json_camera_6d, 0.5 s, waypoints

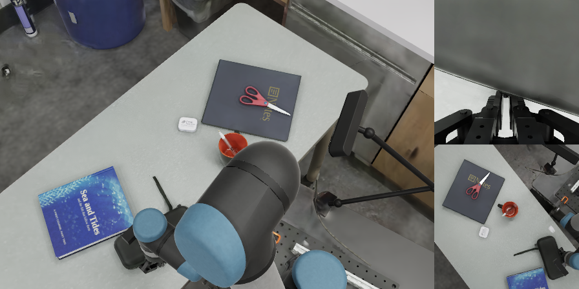R -152 321 1287, 0 50 87, 67 -64 37, 7. Camera 1304, 0 -51 -86
{"arm": {"position": [-0.152, 0.321, 1.287], "rotation": [-0.745, -0.579, 0.331, 0.667, -0.644, 0.374], "gripper": 0.007}}

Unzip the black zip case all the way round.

{"arm": {"position": [-0.161, 0.327, 1.283], "rotation": [-0.746, -0.578, 0.331, 0.666, -0.646, 0.374], "gripper": 0.000}}
